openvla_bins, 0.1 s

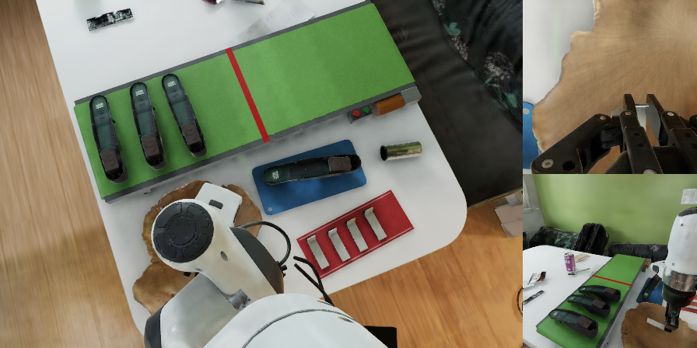R -91 145 772, -1 24 97, -93 36 -10, 18. Camera 854, 1 -24 -97

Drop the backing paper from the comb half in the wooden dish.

128 128 128 128 128 128 0
